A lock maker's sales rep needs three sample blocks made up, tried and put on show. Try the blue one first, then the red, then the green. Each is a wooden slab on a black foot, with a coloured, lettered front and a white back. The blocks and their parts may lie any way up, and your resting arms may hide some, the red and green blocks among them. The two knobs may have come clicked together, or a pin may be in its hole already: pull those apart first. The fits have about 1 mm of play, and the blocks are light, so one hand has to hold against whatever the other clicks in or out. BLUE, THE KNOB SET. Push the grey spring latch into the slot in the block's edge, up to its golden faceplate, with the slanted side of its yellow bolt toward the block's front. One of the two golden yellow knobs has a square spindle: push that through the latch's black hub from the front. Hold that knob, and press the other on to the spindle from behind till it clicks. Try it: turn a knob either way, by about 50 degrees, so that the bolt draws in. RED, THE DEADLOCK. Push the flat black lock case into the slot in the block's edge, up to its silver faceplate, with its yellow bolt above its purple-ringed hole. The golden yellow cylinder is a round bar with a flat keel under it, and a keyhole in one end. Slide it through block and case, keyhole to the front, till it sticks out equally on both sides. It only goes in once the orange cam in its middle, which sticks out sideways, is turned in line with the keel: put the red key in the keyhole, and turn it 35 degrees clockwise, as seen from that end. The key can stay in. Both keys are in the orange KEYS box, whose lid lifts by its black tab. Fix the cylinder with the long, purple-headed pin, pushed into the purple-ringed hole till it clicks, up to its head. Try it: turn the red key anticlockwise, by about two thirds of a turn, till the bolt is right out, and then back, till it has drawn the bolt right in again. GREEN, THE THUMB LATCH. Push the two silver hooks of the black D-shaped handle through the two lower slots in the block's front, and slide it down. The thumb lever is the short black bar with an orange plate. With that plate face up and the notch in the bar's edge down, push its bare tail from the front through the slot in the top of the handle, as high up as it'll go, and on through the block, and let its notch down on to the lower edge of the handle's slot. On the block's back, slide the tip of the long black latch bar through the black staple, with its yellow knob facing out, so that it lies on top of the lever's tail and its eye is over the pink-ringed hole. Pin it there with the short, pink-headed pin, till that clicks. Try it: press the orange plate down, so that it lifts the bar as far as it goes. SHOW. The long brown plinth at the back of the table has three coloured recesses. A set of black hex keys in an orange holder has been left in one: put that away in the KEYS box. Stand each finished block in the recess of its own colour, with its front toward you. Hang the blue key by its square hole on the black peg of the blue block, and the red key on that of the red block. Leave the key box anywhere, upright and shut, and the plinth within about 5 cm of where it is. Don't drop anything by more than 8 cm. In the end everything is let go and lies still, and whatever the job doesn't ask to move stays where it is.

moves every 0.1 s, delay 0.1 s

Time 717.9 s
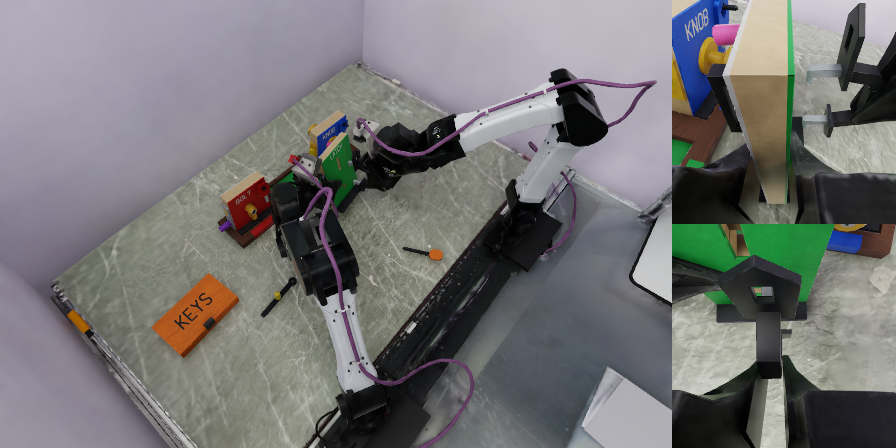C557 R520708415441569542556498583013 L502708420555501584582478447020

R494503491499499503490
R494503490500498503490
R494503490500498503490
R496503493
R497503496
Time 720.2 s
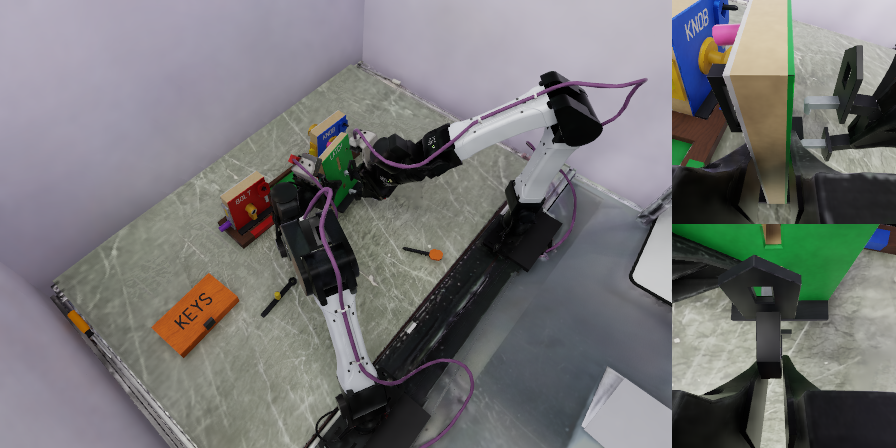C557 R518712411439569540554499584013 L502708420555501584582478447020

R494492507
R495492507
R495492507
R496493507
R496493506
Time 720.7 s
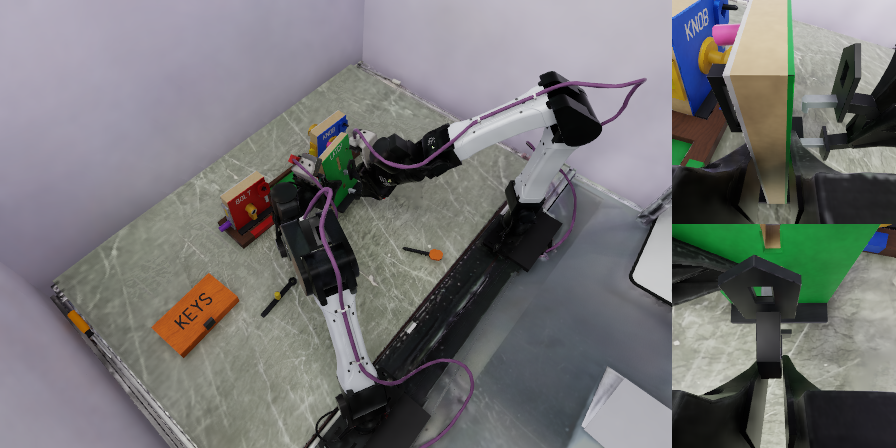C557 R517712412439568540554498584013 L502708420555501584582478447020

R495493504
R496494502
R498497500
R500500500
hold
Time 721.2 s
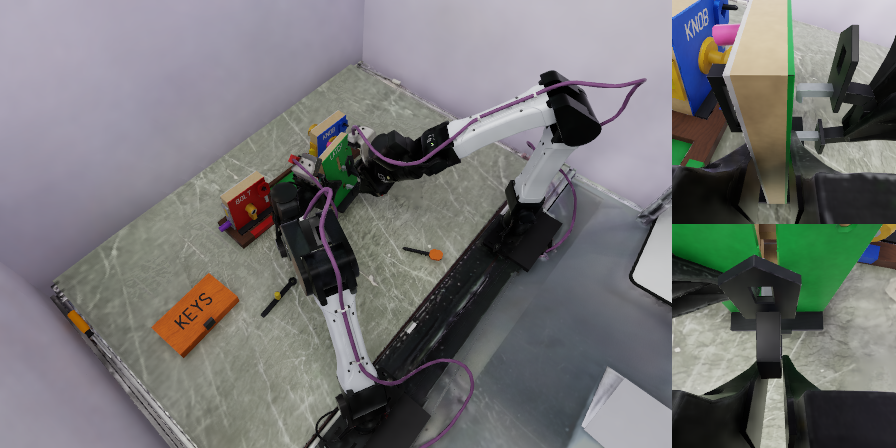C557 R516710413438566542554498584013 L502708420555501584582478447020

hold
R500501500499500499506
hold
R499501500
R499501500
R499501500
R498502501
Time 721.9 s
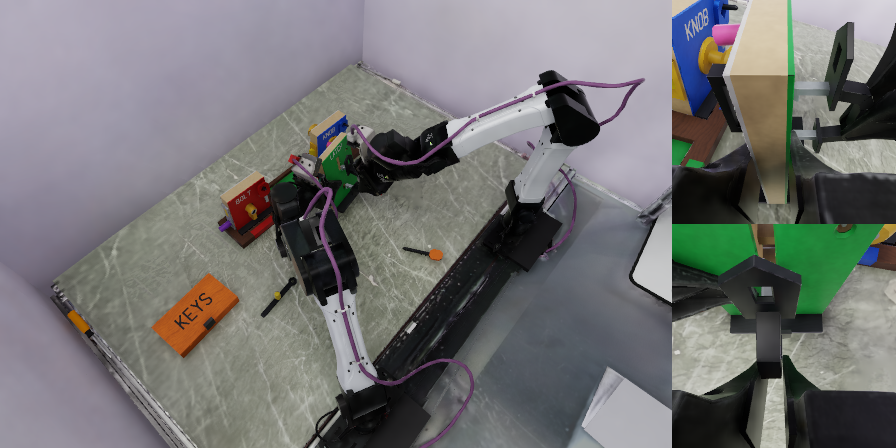C557 R516710414438566542555498584013 L502708420555501584582478447020

R497502501
R497503501
R496502500
R496502501
R496501501
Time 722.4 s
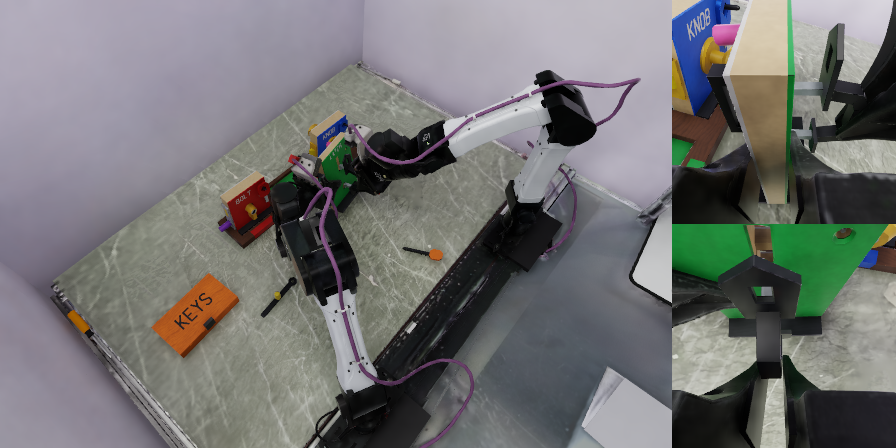C557 R515710415439567542555497583013 L502708420554501584582478447020

R497501501
R498500501
hold
hold
hold
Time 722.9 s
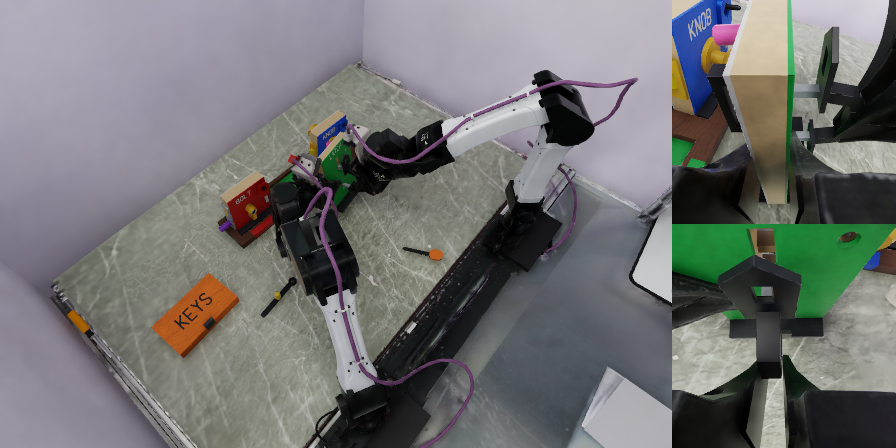C557 R514711415439567542554497584013 L501708420554501584582478448020

hold
hold
hold
hold
hold
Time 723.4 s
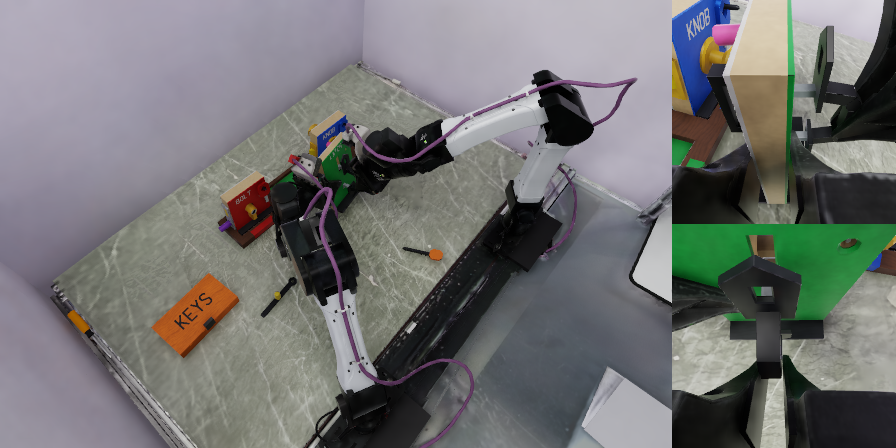C557 R514711415439568541554498584013 L502708420554501584582478447020

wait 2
R499500501
R497501502
R494502504
R493502505
R492502505
R493502504
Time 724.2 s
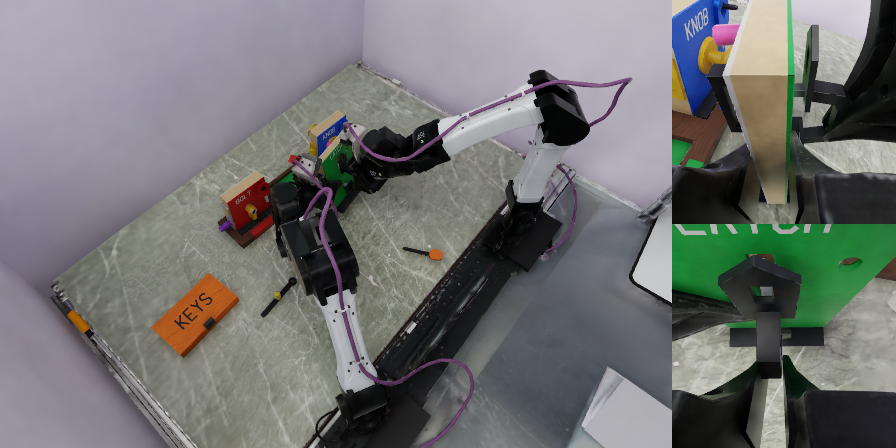C557 R512711416439567541554498584013 L502708420555501584582478447020

R493502505
R494502504
R495502503
R497502502
R498501501
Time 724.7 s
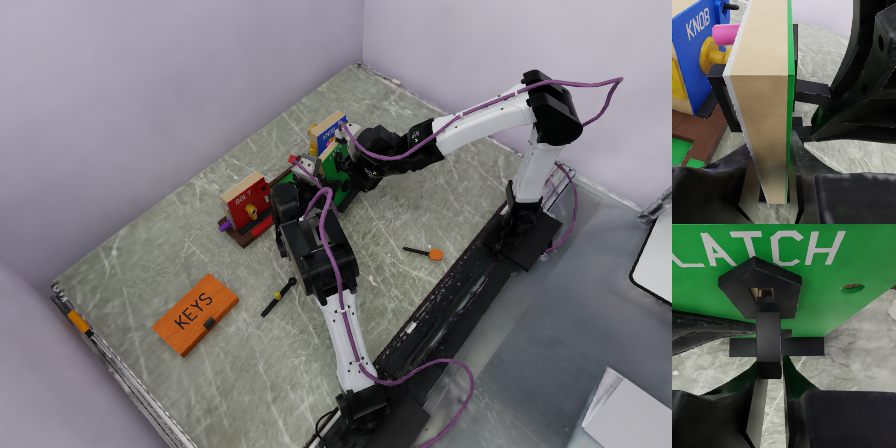C557 R510712417439567541554498584013 L502708420554501584582478447020

R499501501
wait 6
R500502501
R500502500
R501504500
R501505500
R502507500
R503508499499500500500
R503509499
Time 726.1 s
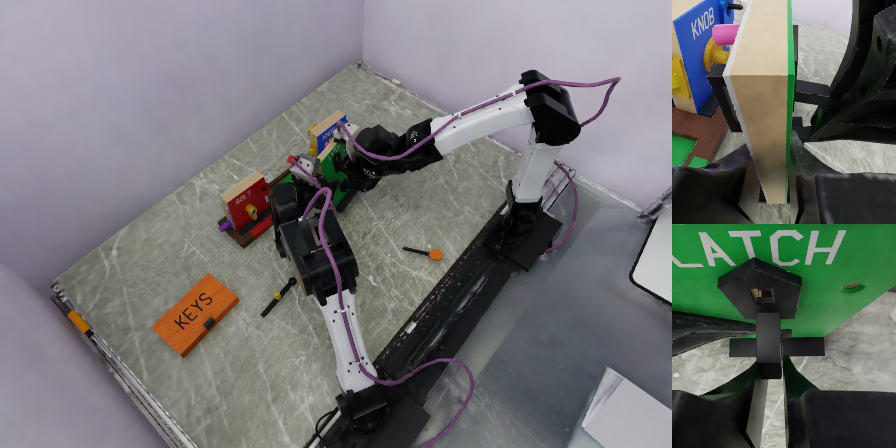C557 R509712418438567541554498584013 L501708420554501584582478448020

R504509499 L502499500
R504509499 L502500500
R504509499 L502500500
R504509499 L502500500
R504509499 L502500500
R504508499 L502499500
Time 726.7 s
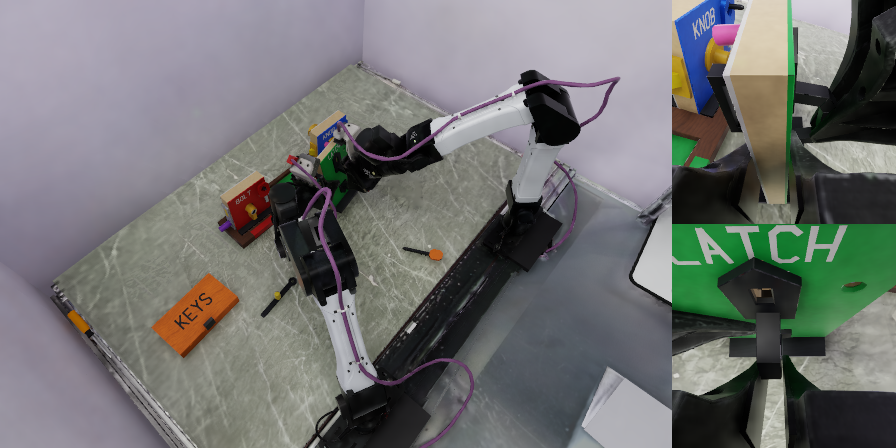C557 R509713418438567540553499585013 L501708420553501585583478448020

R503505499 L502500500
R503503500
R502501500
R502501500
R502501500
R502501500
R502501500
R502501500
R502501500
R502501500
R502501500
R502501500
hold
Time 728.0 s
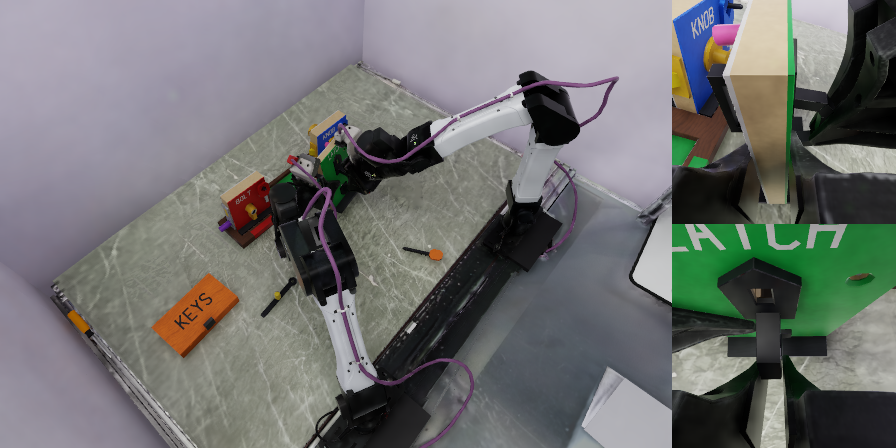C557 R509714417438567540553499585013 L501709420554501584582478448020

hold
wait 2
R501500500501500499517
R501500500501499499517
R501500500500499499514
R500500498 L494499502501497501490
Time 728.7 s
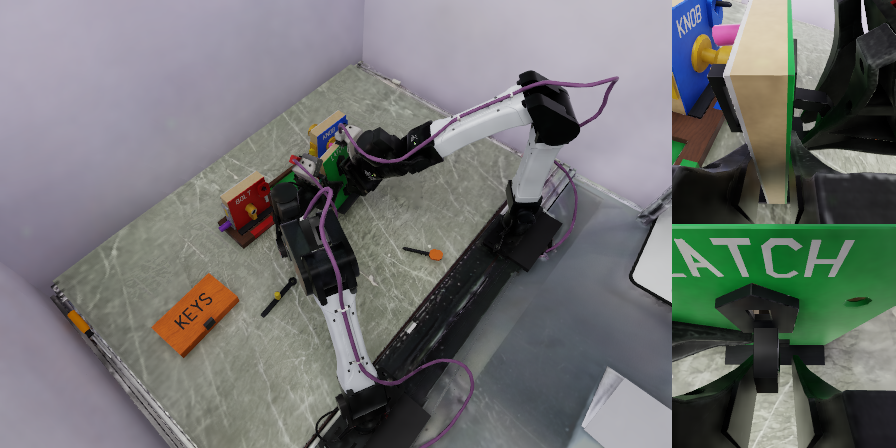C557 R510714418439567541555498584029 L503709419557501582580476445020

R499500497 L489499503501495502490
R499499496 L489499503501495501490
R498499496 L491499503501495501490
R498499496 L492500502500496501490
R498499497 L493500502500497501490
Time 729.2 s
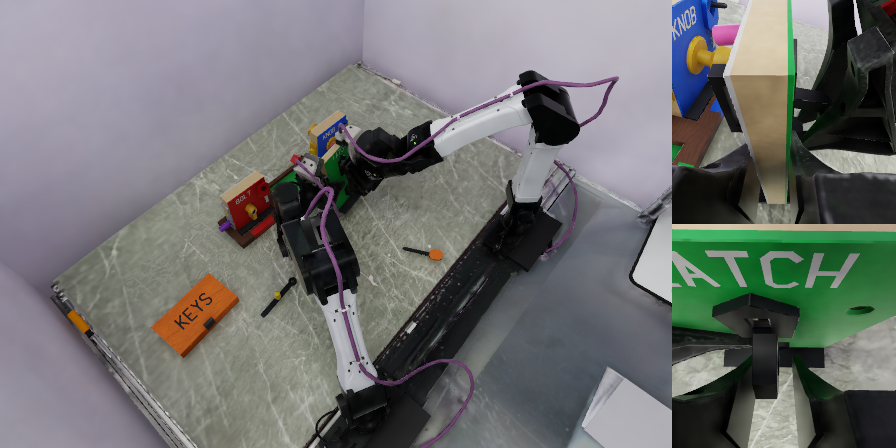C557 R510714418439568541555498584029 L504708420557501582580477445020

R498499497 L495500501
R498499498 L497500500
R498498498
R498498499
R499498500
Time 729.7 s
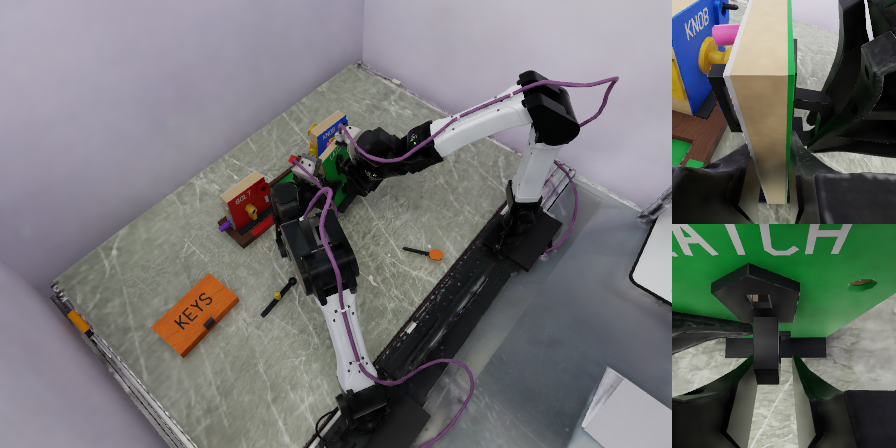C557 R510715418439568540554499584029 L502708420554501584582478447020

R499498501
R499498501
R499498500 L501498499
R499498500 L501498500
R499498500 L501498500
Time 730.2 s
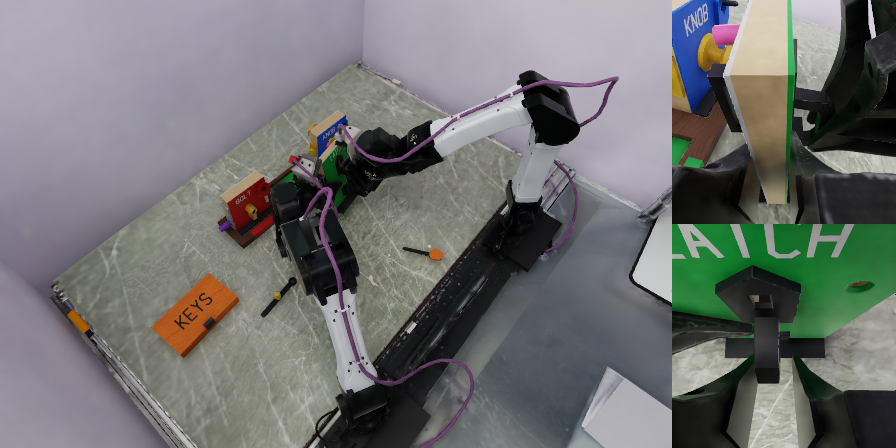C557 R510715418439568540553498584029 L502709420554501584582477447020

R499498501 L500497500
R499498500 L500497500
R500496498 L500497500
R502494495 L500498500
R508484491 L500498500
R514474486 L500498500
R521471475499499501500 L500498500
R525469469498499502500 L500498500
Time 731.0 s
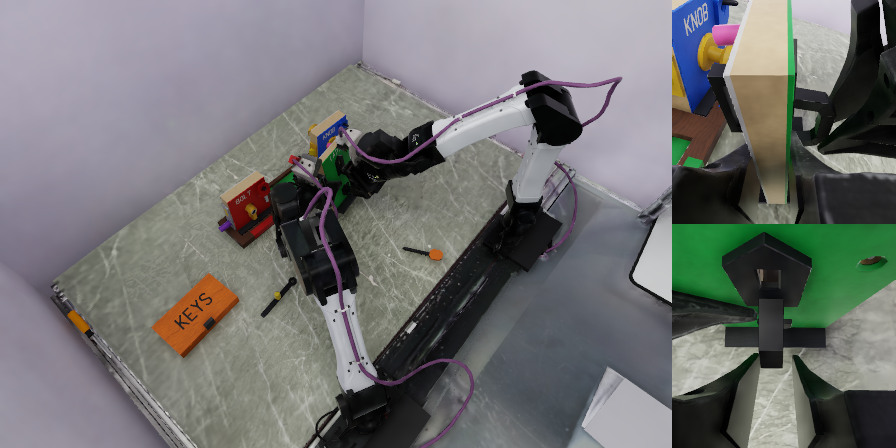C557 R513714415440570538552497586029 L502709420554501584582477447020

R524477473 L500498500
R528493472497500499525 L503495498501500501490
R533506472497500496525 L507492497502501502490
R537513469497499495518 L509490495502501503490
R539513468497499495500 L517488490503502505490
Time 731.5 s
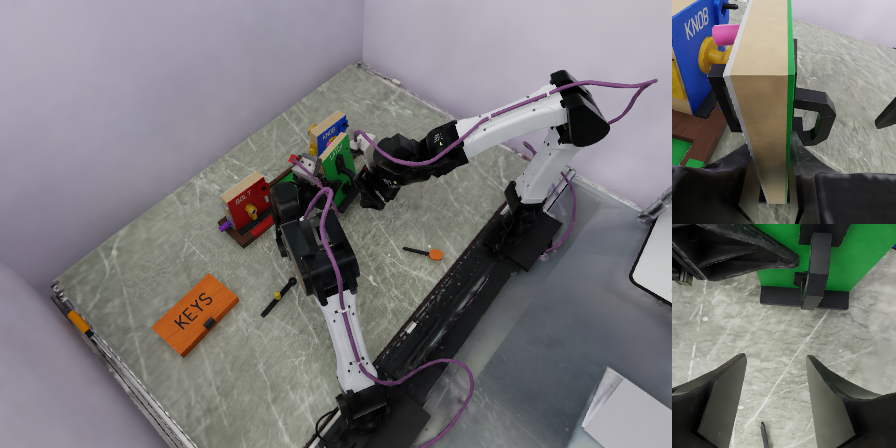C557 R520707402437571532546501589054 L502708420554501584582478447020

R539511469497499496500 L523487485503502506490
R539510471497500496500 L530487483503503507490
R541512474498500496500 L534493481503504508490
R543514477498500496500 L534500480504504509490
R544515480499500496500 L532509478504504510490
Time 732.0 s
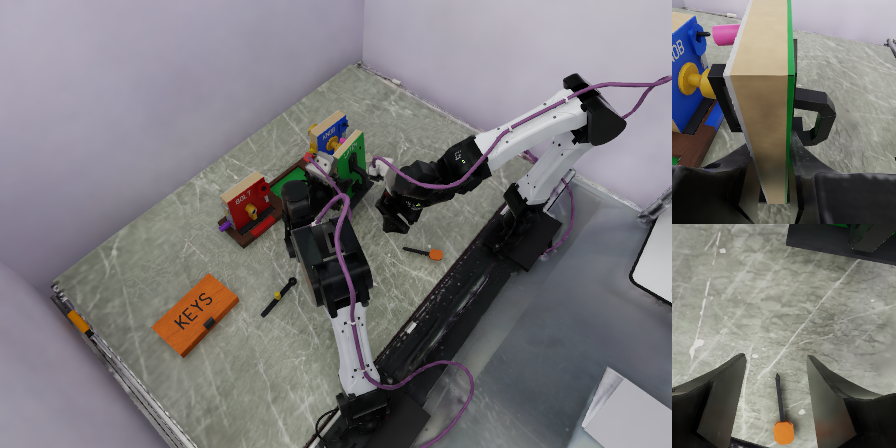C557 R532711387439576524539502592054 L510700415557500582581488443020

R545515483499500496500 L528519478503503510490
R545514484499500496500 L526523480504503510490
R546515487500500496500 L524522481506503510490
R534512494501501497500 L518514487506502508490
R532512499501502497500 L513508491507502506490
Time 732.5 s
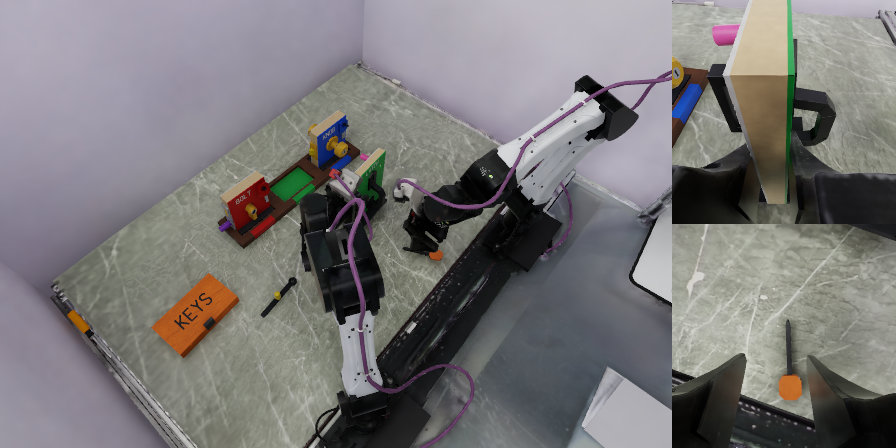C557 R547716377442580517532503595054 L520707406560505580580497440020

R528512502502502497500 L509503495506501505490
R530513502502501497500 L507503495506501504490
R528511501502501498500 L509505494504501503490
R524510504502502498500 L509506494503501503490
R519508505503503499500 L509505495503501502490
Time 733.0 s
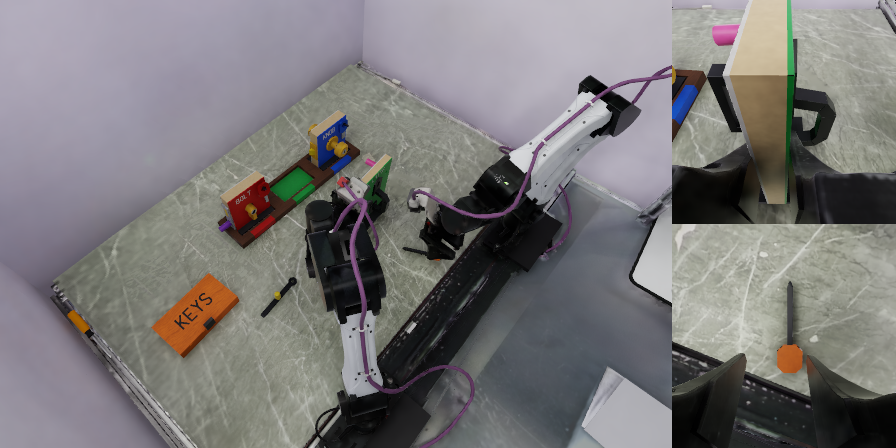C557 R556719374444582514529503596054 L522708405561504579579503439020

R516508506503503499500 L507504496502501502490
R515508507503503499500 L506503497
R515508508503502499500 L505503497
R515507508503502499500 L505503497
R515507508503502499500 L506504497
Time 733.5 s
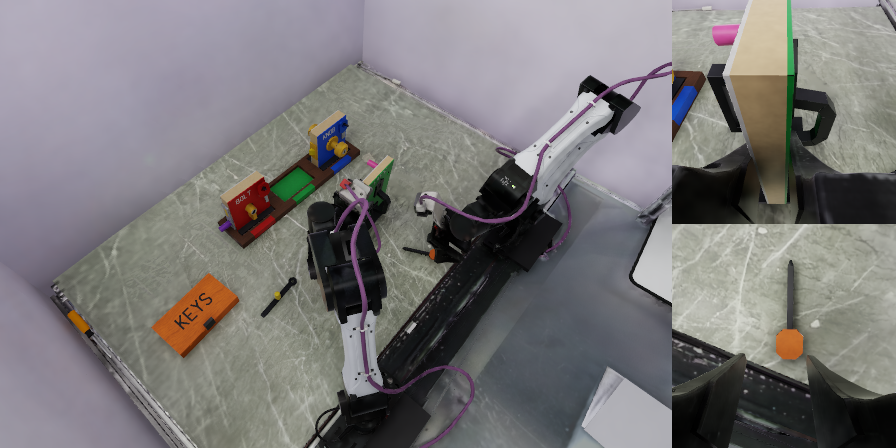C557 R560720373445583513528503596054 L522708404560504580579505439020

R513506508503502499500 L505503497
R510506509503503500500 L504502498
R508505509503503500500
R507505509503503500500
R506505509503503500500 L499502500
